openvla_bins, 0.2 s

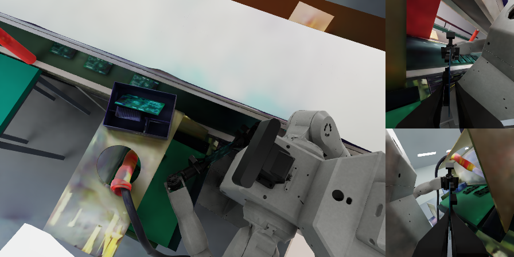R 207 98 1119, -84 45 -31, -54 -62 57, 2. L 80 169 1076, 83 -44 33, 55 61 -57, 23. Camera 1275, 0 -27 -96

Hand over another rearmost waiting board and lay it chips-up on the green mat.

128 128 128 128 128 128 0 128 128 128 128 129 127 0
